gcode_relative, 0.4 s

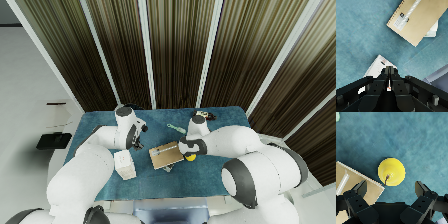R 453 -121 116, 0 0 -100, -60 -80 0, 85. L 394 219 243, -1 0 -100, -54 -84 0, 1. Camera -45 15 1099, 64 2 -77, 2 -100 -1

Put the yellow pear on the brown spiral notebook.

T1 G91 G1 X2.7 Y0.4 Z-49.2 A0.0 B0.0 C0.0 S85.0
T2 G91 G1 X0.0 Y0.0 Z0.0 A0.0 B0.0 C0.0 S0.2
